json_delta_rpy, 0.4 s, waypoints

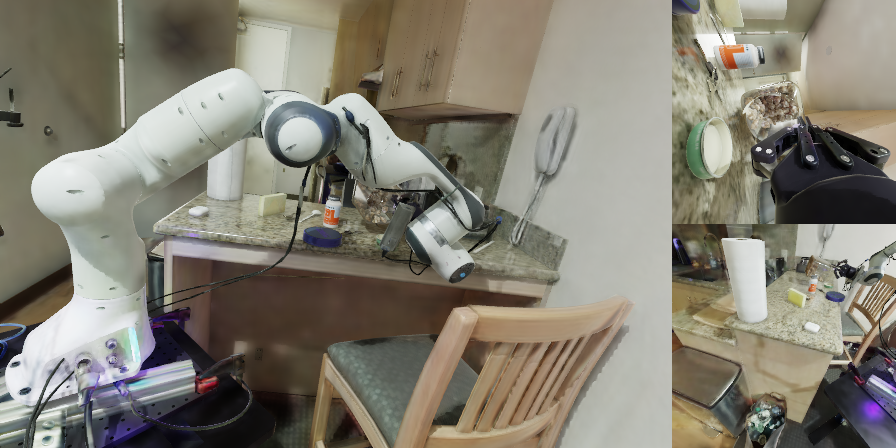R 720 -143 139, 45 86 25, 0 -28 96, 5. Camera -199 -658 336, 75 60 -28, 65 -75 15

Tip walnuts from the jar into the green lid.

{"arm": {"position": {"x": -4.8, "y": -11.1, "z": -7.4}, "rotation": {"roll": 5.0, "pitch": -4.3, "yaw": -0.7}, "grip": 0.00}}
